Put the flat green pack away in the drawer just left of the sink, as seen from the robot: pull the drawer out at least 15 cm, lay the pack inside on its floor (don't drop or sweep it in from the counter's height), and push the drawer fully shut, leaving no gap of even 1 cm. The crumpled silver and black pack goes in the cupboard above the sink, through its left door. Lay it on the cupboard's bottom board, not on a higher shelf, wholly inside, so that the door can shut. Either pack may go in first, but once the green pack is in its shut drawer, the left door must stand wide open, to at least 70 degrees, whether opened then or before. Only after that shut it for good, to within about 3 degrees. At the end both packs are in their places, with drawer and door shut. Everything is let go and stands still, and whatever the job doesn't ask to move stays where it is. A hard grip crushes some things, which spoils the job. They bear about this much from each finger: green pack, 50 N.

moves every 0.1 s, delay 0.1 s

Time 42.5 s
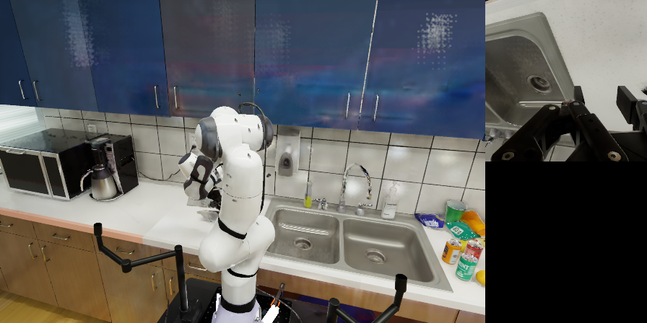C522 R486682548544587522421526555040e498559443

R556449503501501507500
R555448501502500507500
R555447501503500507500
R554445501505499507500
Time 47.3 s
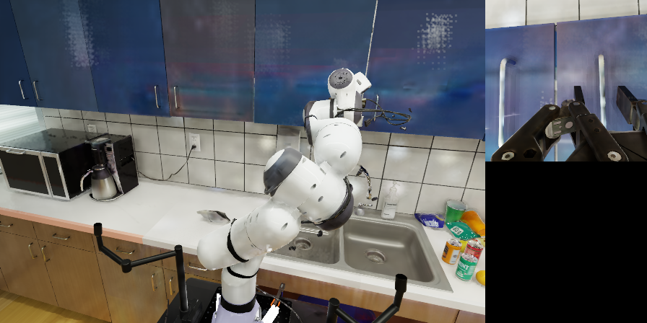C522 R608564551539543581410501543040e538578399

hold
hold
hold
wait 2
R499501499501501501460
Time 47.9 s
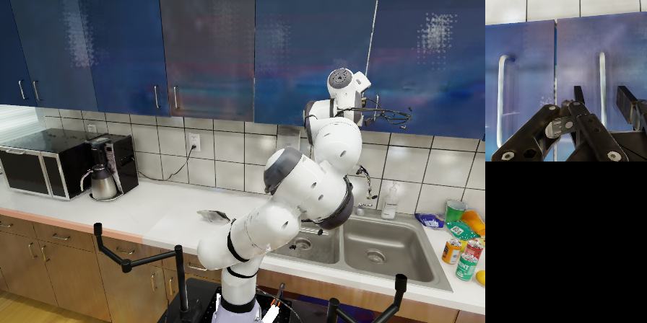C522 R609563551540543581410501544040e538577399

R499501499501501501460
R499501499501500501463
R499502499500500500472
R499502499500500500481
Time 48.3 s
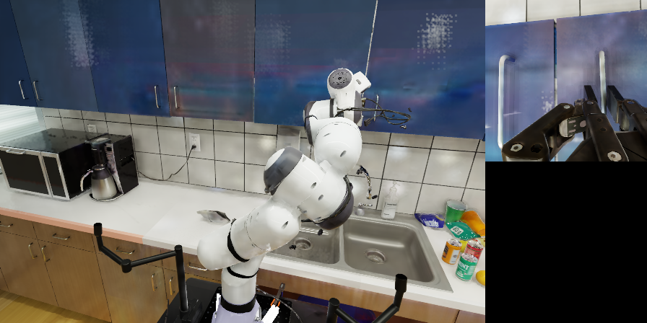C522 R609563551540542581410500544010e538577399

R500502499500500500490
R501502498500500500493
R501502498500500500493
R501502498500500500493
R501502498
R501501498
R501501498
R501501498
R496502484499502500493
R490502470499503501493
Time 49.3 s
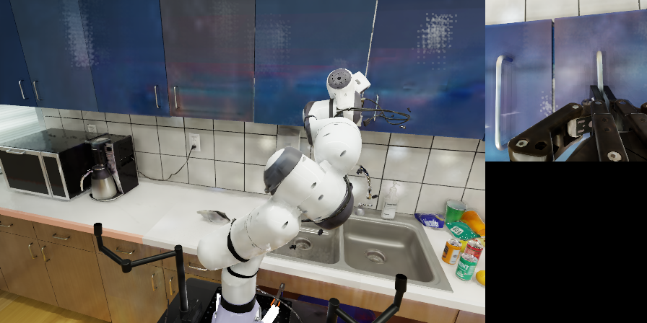C522 R608563551540542582410500544006e536577398

R484502457498504501493
R479502449497505501493
R476502445497504502493
R479502455497503502493
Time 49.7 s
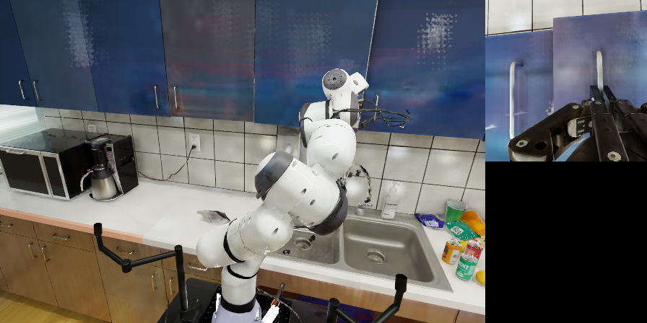C522 R604563541543543579412500548006e531578391

R477502455497503502493
R475501455497503502493
R471501452497504502493
R475501459497503501493
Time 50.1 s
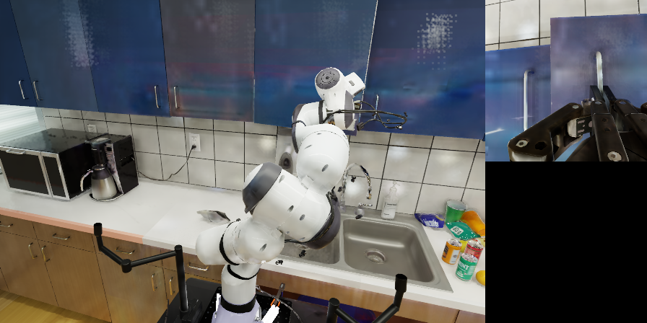C522 R598563531546545577414499551006e524581383

R472501459498503501493
R469501458498503501493
R465501455497504502493
R470501462497503502493
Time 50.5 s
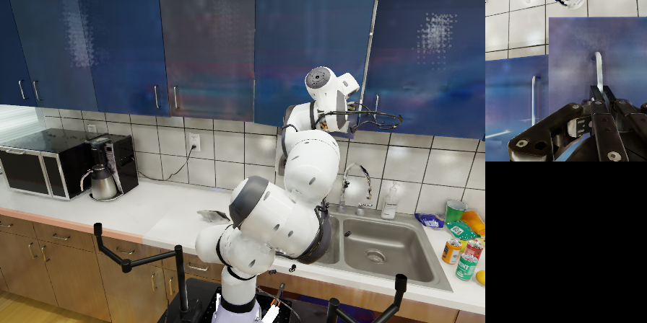C522 R591563522548546574416500555006e518585376

R466501461498503502493
R464501462498502502493
R460501459498503502493
R465501465498502502493
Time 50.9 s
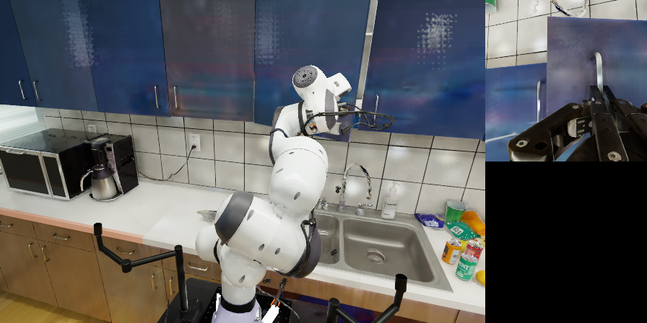C522 R583563513551548572418500558006e511590370

R461501465498502502493
R459501466498503502493
R454501464498503502493
R461501470498502502493
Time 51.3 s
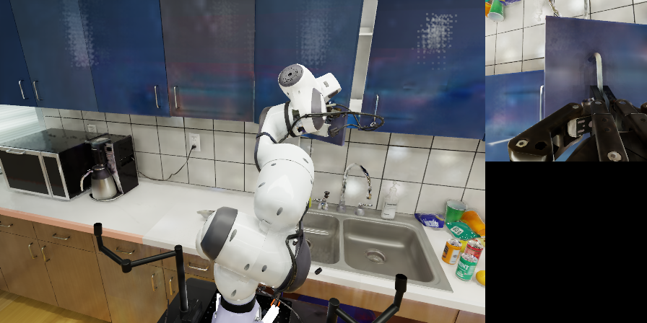C522 R574563505553550569421500561006e505595365

R457500470498502502493
R455500471498502502493
R450500470498503502493
R457500475499502502493
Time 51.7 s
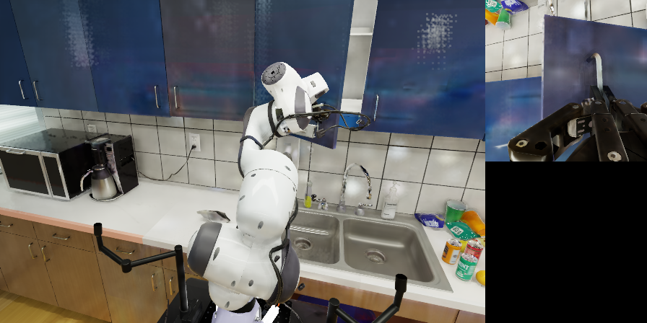C522 R564563498555552566423500564006e500599362

R454500476499502502493
R452500477499502502493
R447500476498502502493
R454500480
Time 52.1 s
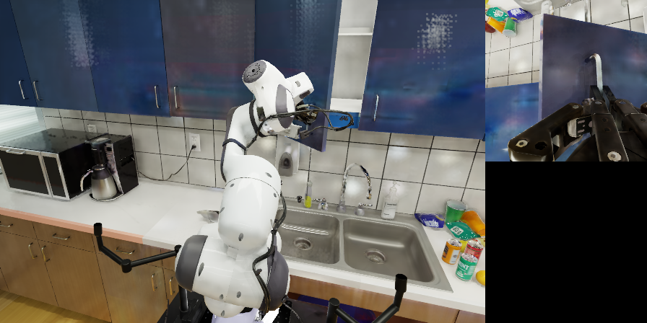C522 R554563493556553563425500567006e495603360

R452500482499502502493
R450500484499502502493
R445500484499502502493
R453500486
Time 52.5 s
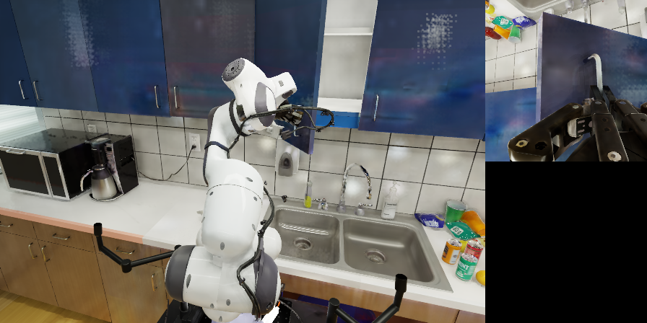C522 R541564488559554560428500570006e490606358

R450500488498501502493
R448500490498502503493
R443500490497502503493
R451500492498501503493
